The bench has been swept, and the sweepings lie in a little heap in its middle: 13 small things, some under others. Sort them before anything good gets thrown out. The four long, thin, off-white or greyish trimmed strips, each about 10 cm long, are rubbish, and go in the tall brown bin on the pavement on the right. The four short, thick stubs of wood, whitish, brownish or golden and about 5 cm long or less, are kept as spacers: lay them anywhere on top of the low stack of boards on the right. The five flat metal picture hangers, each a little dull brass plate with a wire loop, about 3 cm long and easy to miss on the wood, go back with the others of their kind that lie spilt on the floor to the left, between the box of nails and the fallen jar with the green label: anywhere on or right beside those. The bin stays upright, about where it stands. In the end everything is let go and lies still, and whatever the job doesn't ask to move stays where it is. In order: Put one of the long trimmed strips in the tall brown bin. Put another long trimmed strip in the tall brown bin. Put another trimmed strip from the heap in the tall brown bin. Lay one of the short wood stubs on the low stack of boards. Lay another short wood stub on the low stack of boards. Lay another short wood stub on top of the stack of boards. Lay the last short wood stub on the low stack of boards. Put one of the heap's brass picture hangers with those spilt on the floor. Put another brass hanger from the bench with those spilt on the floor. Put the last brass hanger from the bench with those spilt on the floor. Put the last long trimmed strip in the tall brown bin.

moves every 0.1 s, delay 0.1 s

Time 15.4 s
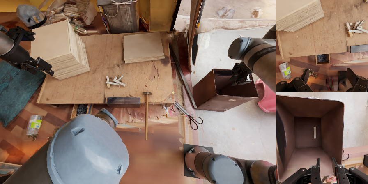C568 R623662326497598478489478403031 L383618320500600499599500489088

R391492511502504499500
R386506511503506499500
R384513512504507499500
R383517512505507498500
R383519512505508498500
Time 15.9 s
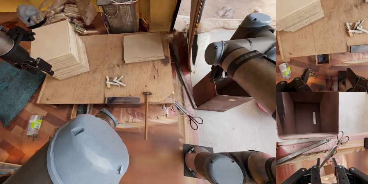C568 R594661329497598480484480403031 L383618320500600499599500489088

R382520511505508498500
R382520511505508499500
R382520511505508499500
R382521511504507499500
R382521511504507499500
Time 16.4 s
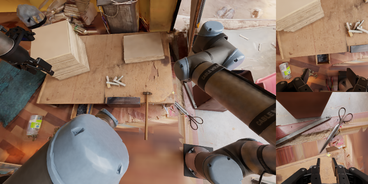C568 R555668333498599486475486404031 L383618320500600499599500489088

R382521511504508499500
R381520512505508499500
R381520512505508499500
R381520512505508498500
R381521513505508498500
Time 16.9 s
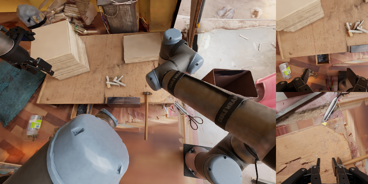C568 R520674337498600491467491406031 L383618320500600499599500489088

R381521513505508498500
R381521512505508498500
R381521512505508499500
R386520511505507499500
R391519511505507499500
